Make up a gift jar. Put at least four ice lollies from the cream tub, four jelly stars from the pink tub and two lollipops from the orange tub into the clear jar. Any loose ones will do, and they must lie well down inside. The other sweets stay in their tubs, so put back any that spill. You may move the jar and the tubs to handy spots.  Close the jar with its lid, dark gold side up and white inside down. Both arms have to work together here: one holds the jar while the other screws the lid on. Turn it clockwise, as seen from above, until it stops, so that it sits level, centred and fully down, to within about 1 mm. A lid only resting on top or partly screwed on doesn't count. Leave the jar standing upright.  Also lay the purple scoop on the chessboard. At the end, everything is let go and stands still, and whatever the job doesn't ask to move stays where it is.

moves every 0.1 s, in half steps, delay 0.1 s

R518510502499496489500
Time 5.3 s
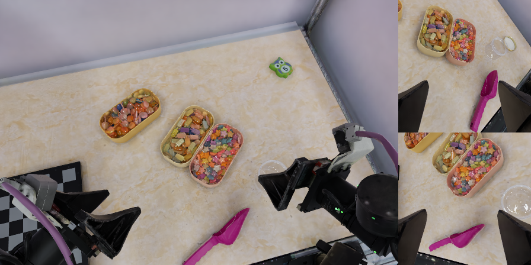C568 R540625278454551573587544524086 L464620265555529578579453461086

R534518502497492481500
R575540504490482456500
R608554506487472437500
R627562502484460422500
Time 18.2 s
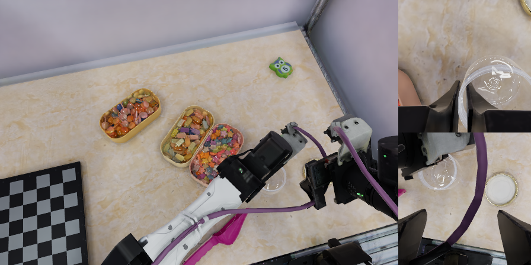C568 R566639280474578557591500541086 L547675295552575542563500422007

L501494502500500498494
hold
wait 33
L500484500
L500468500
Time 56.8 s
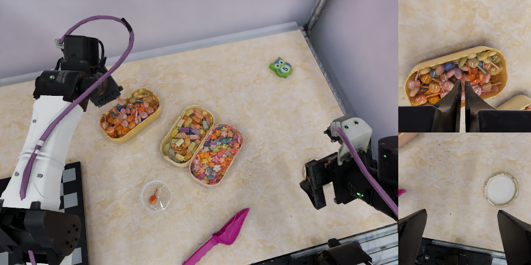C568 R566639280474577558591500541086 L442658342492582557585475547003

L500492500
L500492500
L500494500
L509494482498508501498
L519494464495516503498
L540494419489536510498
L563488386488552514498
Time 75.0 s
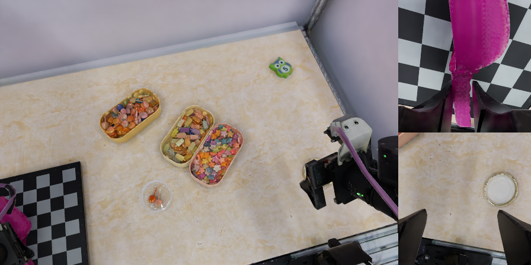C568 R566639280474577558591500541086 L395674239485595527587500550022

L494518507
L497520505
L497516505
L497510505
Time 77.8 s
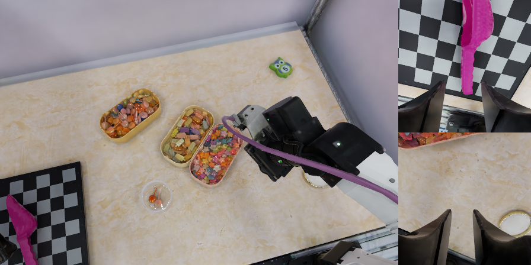C568 R537654291474593524567499574026 L393655241481593532587501549044

R370542561480436474500 L578432492530550505540
R411558534483450477500 L599416506550572514529
R450568510483462484500 L615418512560584517500
R491546485488478489500 L588456511539566508500
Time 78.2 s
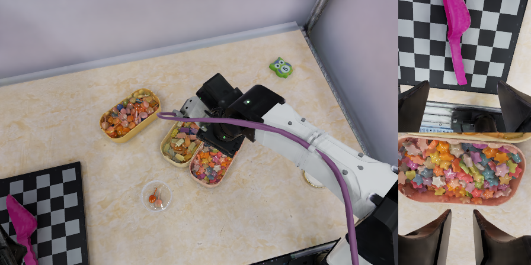C568 R517663303480597512545499589026 L402643240484585550595500531084

R501516488493488496500 L555486510517544498500
R501502488496492499500 L526504511501524494500
R501500488496494501500 L515512508496512493500
R501500488496494501500 L511508505498508493500
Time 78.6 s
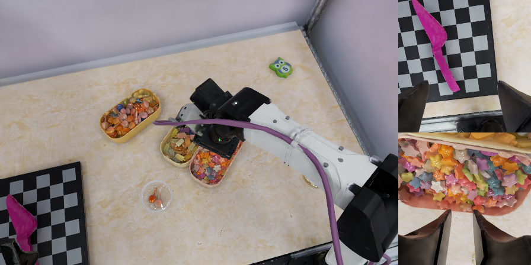C568 R516667303482598508540499591026 L409639241492577563599501511085

R501500488496494501500 L512504503499506496500
R501500488496496501500 L510502500499504496500
R501500488 L506502499
R502500490
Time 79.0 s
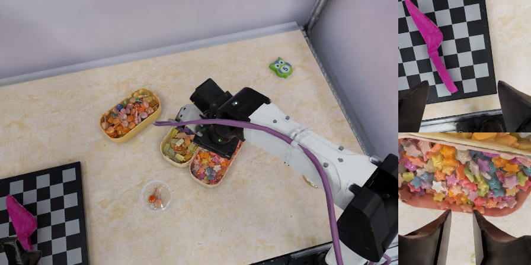C568 R516667302482598508539500592026 L411639242495578563600499508085

R504500491
R504498493
R503498495
R502496499
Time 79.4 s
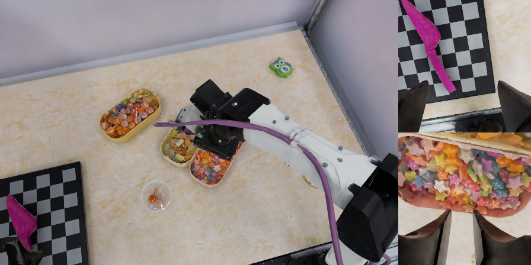C568 R516668301482598506538501592026 L411640242496578562600498508085

R500496500
R500496500
R500496502
R500496502
R500496502
R500496502
R500496502
R500496502
R500496502
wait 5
R494502499500498498500
R490504498
R486506497
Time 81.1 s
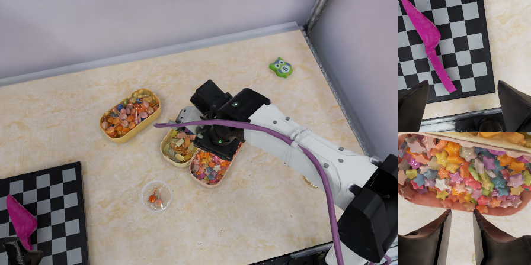C568 R516667301482598506538502593026 L411640242496578562600498508085

R488512499
R491516504
R494522507
R496524507
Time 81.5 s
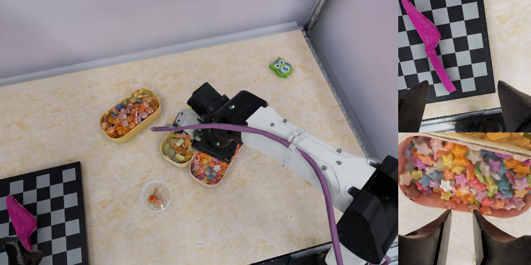C568 R515667300482598505536502593026 L411640242496578562600498508085

R496530507
R497536505
R499540504
R499538506
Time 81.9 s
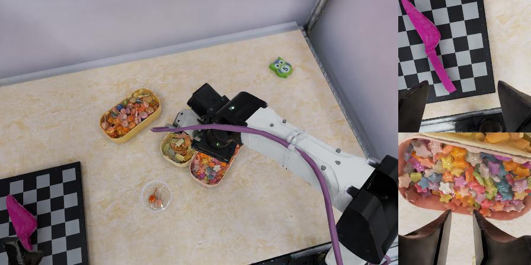C568 R515668300481598506536501593026 L411640242496578562600498508085

R497538505
R497540505
R499544506
R499542504
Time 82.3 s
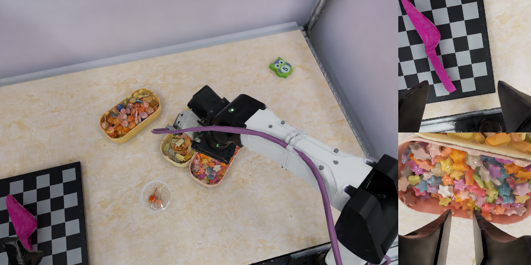C568 R515670300481598506536501593026 L411640242496578562600498508085

R499542506
R499544506
R499548504
R499548504
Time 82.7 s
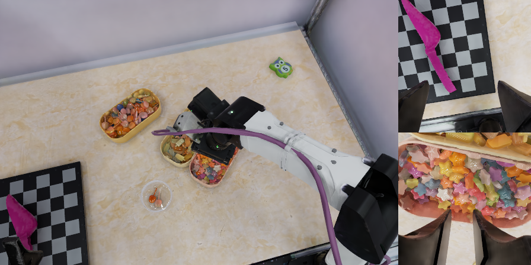C568 R515672300481598507536501593026 L411640242496578562600498508085

R499542504
R499538504
R501538502
R501538502497500495500
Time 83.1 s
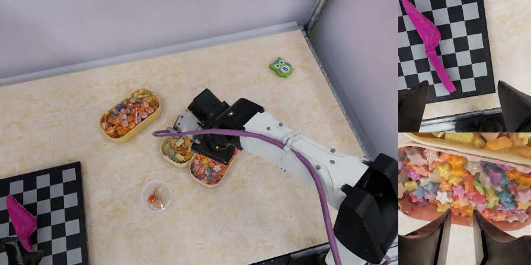C568 R514673300480598507536500593026 L411640242496578562600498508085

R502538500497500495500
R502532500
R501520502
R501506504
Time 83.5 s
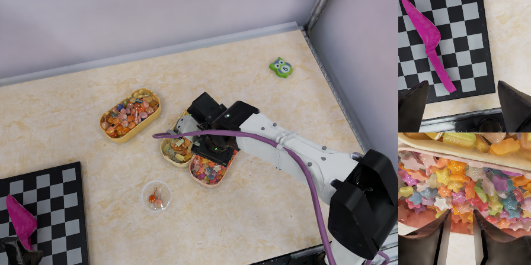C568 R515677300482598505536502593026 L411640242496578562600498508085

R499498504
R501496502
R502496500
hold
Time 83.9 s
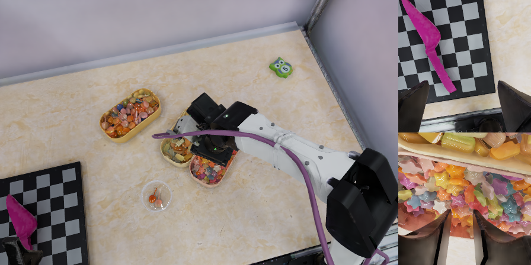C568 R514678300482598506536501593026 L411640242496578562600498508085

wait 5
R500504500
R502510500
R502510500
R500512500
R500514502
R497512503
R497510503
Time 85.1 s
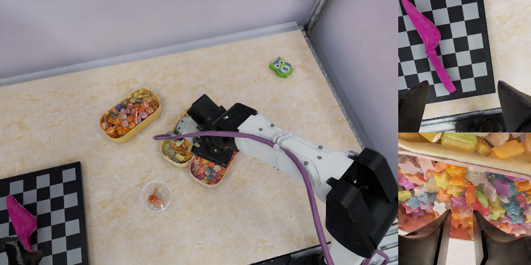C568 R515679300482598505536502593026 L411640242496578562600498508085

R497506503
R497506503
R499506504500500500481
R500506502500500500481
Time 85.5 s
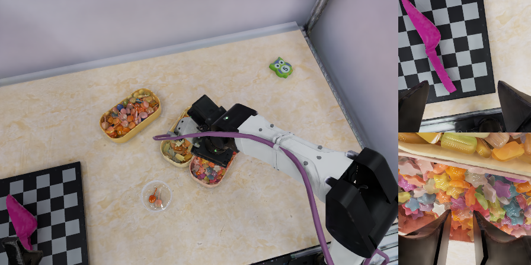C568 R514679300482598506536501593023 L411640242496578562600498508085

R500506502498500500488
R500506500498500500492
R500506500498500500492
R501506502498500500492
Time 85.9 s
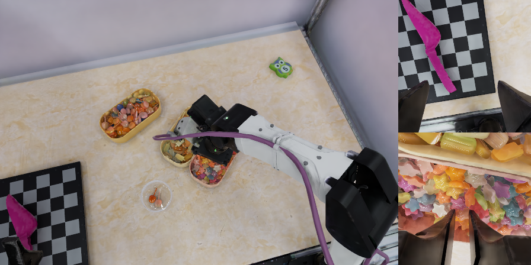C568 R514679300481598506536501593016 L411640242496578562600498508085

R501506502
R501506502
R500506500
R498506500
R498506500
R500504500
R500504500
R500506500
R500500500
R500494500
R500464500
R500436500
R500396500
R500366498
R505374495
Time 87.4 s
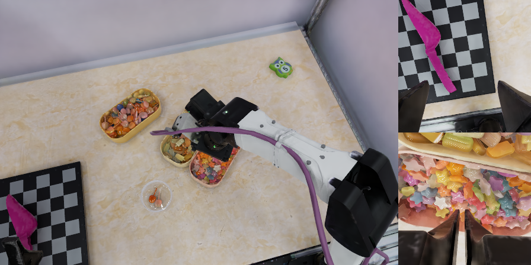C568 R513673301482598506536502593006 L411640242496578562600498508085

R511394488
R500500500500500500500
R500500500
R498506501
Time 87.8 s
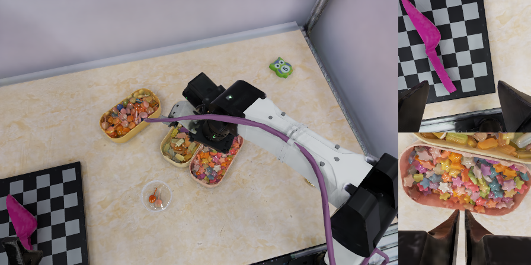C568 R512664302481598506536501593006 L411640242496578562600498508085

R497488503
R497476503
R497470503
R497460503
R497450503
R500462500503500503520
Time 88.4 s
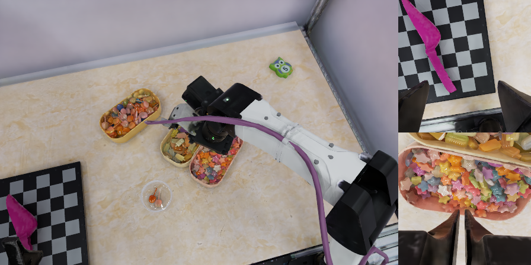C568 R512665302482598505536502593006 L411640242496578562600498508085

R505478495503500503520
R509494490502500500514
R511500490
R508498492
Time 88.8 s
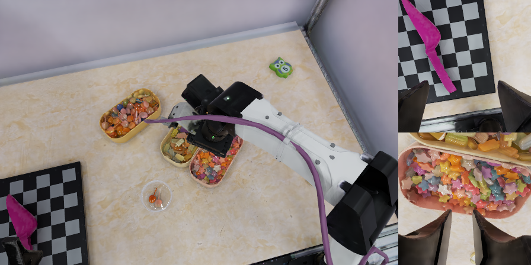C568 R513665302482598505536502593025 L411640242496578562600498508085

R503494495505500505500
R503490497507500506500
R503488497508500508500
R500480500508500508500
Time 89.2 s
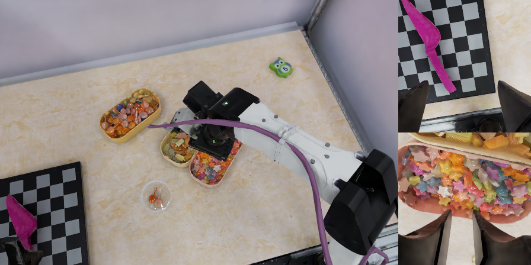C568 R514670301484599503536503593025 L411640242496578562600498508085

R500470502508500508500
R497460505510500509500
R497458503508500508500
R497460503508500508500
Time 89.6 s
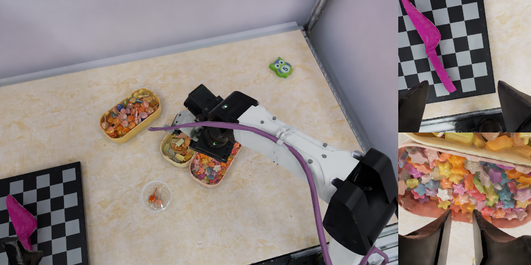C568 R514672301484599503536503593025 L411640242496578562600498508085

R498458501508500508500
R500462502508500508500
R500470502507500506500
R500488500
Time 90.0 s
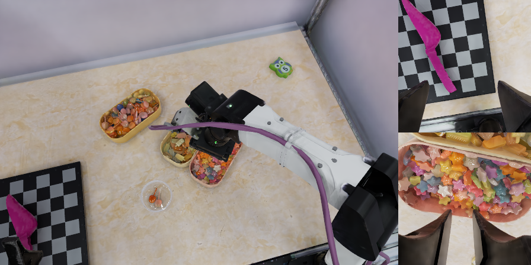C568 R514667301480598507536501593025 L411640242496578562600499508085

R502506499
R500512498
R501512496
R501512496
R500512498
R500510498
R500510498
R500510498
R500510498
R500508500
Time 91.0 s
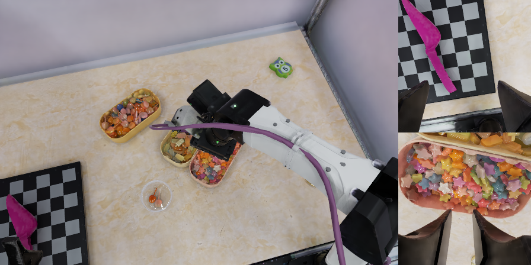C568 R514666301480598508536500593025 L411640242496578562600499508085

R498504500
hold
hold
hold
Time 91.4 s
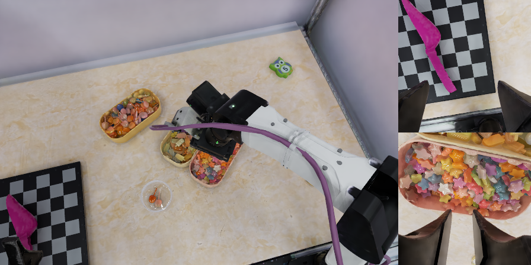C568 R514667301480598507536501593025 L411640242496578562600499508085

hold
R502500499498502500500
R507504496
R507510496
R507516498
R504516501
R501510504
R501512504
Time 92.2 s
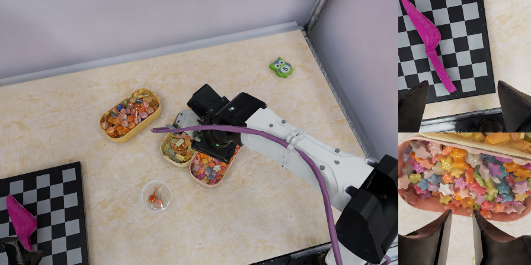C568 R515669300481598506536501593025 L411640242496578562600499508085

R501514504
R501518502
R503516503
R501516502
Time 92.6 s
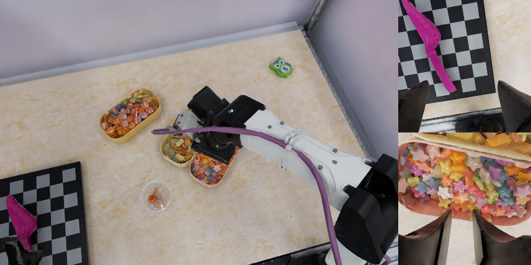C568 R515671300481598506536501593025 L411640242496578562600499508085

R501518502
R501520504
R503518503
R503518503
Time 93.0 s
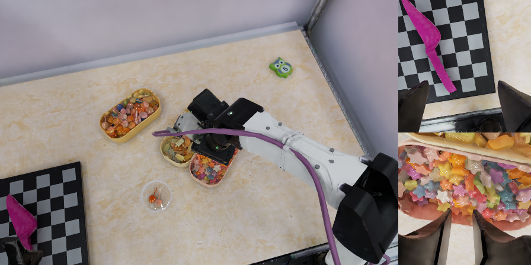C568 R515673300481598506536501593025 L411640242496578562600499508085

R503518503
R501520504
R501516504
R501512504
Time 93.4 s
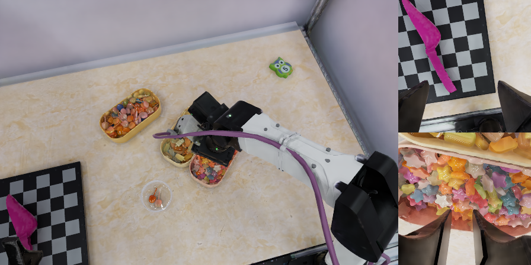C568 R515676300481598506536501593025 L411640242496578562600499508085

R503506503
R503502503
R503502503
R503502503
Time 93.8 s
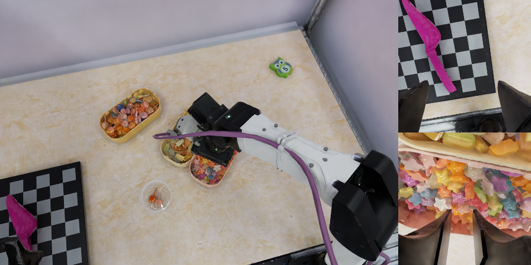C568 R514677300481598507536501593025 L411640242496578562600499508085

R503502503
R504508501499502498500
R504514499
R504518499497502497500
R504516499
R502514500
R502514500
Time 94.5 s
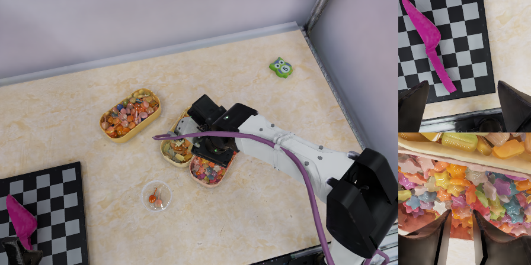C568 R515679300482598505536502593025 L411640242496578562600499508085

R502510500
R502506500
R502504500
R502504499
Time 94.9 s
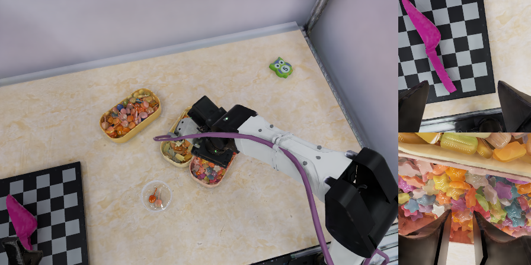C568 R515680300482598506536501593025 L411640242496578562600499508085

R502504499499502498482
R504502499499502498482
R504502499499502498487
R502502499499502498490
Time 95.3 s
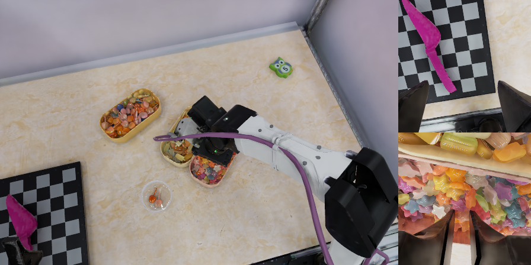C568 R515680300481598506536501593018 L411640242496578562600499508085

R502502499499502498490
R502502499498502500490
hold
hold
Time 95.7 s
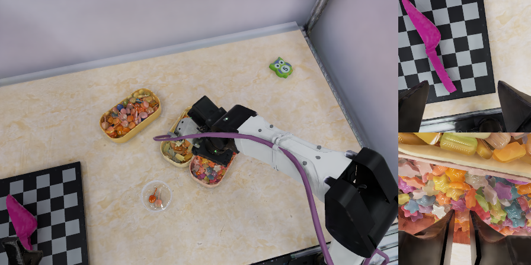C568 R515680300482598506537501593018 L411640242496578562600499508085

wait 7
R502496499
R502490499
R502460499
R502432500
R499392504
R492362508505498503490
R492370506507498506490
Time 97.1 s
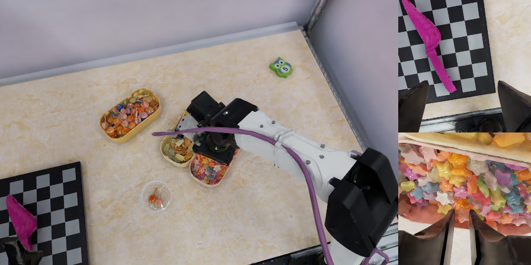C568 R515674299484599503538503593018 L411640242496578562600499508085

R498388500505498503490
R467422473505498505490
R429438456506498510490
R385454441509500515490
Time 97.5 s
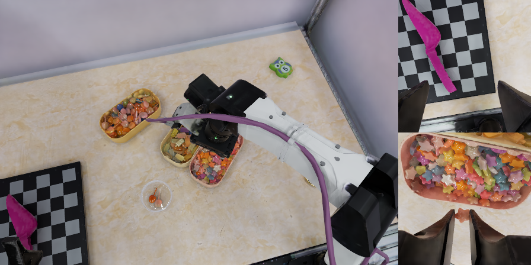C568 R514662300484599503539503592018 L411640242496578562600499508085

R350466424510496517490
R338476423510500519490
R339478427512502519490
R339474434513506522490
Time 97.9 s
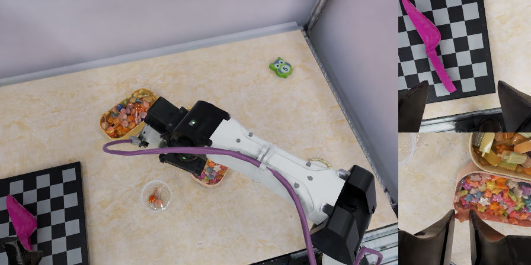C568 R494661288481598503535504593018 L411640242496578562600499508085

R338470437515508524490
R374488450513506522490
R414510466510506517490
R456506487507506512490
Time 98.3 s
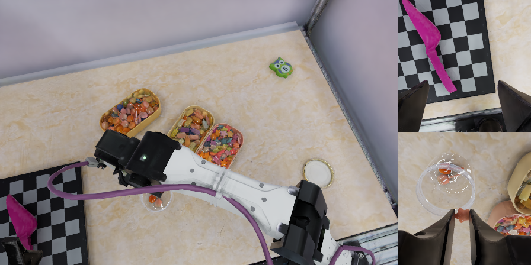C568 R473663277476597507536502593018 L411640242496578562600499508085

R469492501509504515490
R476484506509502513490
R478480505509500513490
R478474505509498513490
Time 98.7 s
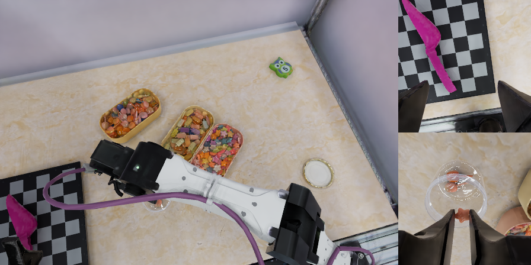C568 R471666276476597508538502592018 L411640242496578562600499508085

R478474505507498512490
R483476504507498512490
R489478503506500510490
R491478502504500507490
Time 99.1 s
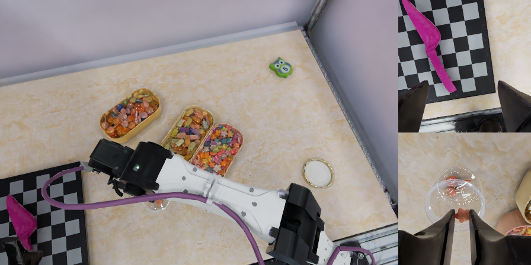C568 R470666277474596510538501592018 L411640242496578562600499508085

R496476499502498507490
R497474497502498507490
R497476497
R499486496
